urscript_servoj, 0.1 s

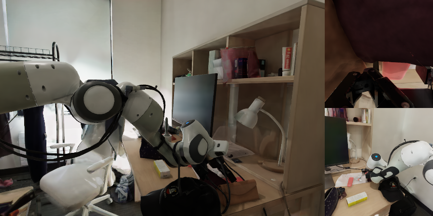R joints 2 78 -14 -54 -17 167 44, 889 -85 18, 57 -26 -78, 41 91 0, 60. Camera 243 -501 432, 54 83 -12, 84 -54 1
servoj([0.0421, 1.3656, -0.2362, -0.9363, -0.3033, 2.9097, 0.7735])
rq_move(83)

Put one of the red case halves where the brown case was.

servoj([0.0025, 1.4469, -0.1919, -0.7867, -0.2915, 2.8444, 0.7175])
rq_move(81)
